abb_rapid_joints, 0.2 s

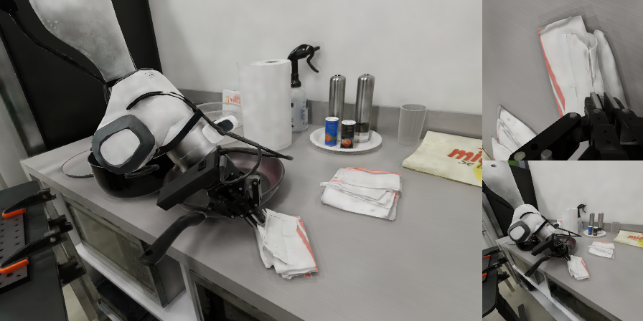R joints -8 42 -16 -132 14 205 -71, 524 -315 56, 38 -42 -83, -51 65 -56, 9. Camera 261 -674 408, 50 75 -44, 80 -59 -9
MoveAbsJ [-8.3,42.4,-16.2,-131.9,14.4,204.8,-70.8], vmax, fine, tool0;
g_MoveTo 8.6;

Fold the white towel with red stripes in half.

MoveAbsJ [-9.1,44.5,-14.9,-130.9,14.5,207.5,-69.3], vmax, fine, tool0;
g_MoveTo 0.1;
